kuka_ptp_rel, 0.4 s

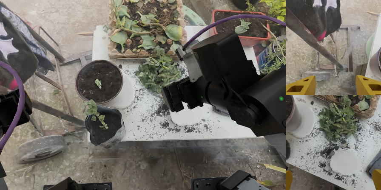R joints 32 71 76 -63 5 6, 262 -85 254, 49 20 -85, 40 -92 2, 92. L joints 29 51 61 -56 6 6, 230 334 261, 66 24 -72, 34 -94 0, 43. Camera 62 43 719, 35 -4 -94, -4 -100 2

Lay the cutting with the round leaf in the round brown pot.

R: PTP_REL {A1 -0.41, A2 -0.02, A3 -0.29, A4 0.27, A5 -0.60, A6 -0.21}
R: GRIP(92.9)
L: GRIP(44.4)
